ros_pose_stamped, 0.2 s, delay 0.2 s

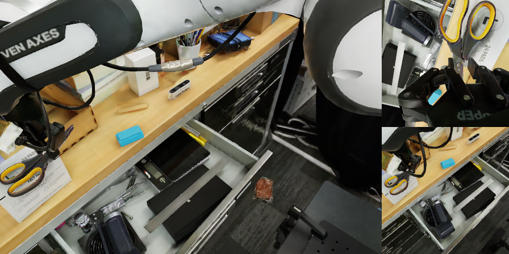R 637 280 465, -2 -1 -100, 94 34 -2, 28. Camera 165 355 935, 47 -50 -73, -73 -69 0
pose: {position: {x: 0.6373, y: 0.2803, z: 0.4647}, orientation: {x: -0.573, y: -0.819, z: 0.008, w: 0.007}}
gripper: {position: 0.0283}

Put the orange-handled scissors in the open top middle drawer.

pose: {position: {x: 0.5305, y: 0.1721, z: 0.4483}, orientation: {x: -0.642, y: -0.767, z: 0.002, w: -0.001}}
gripper: {position: 0.0000}
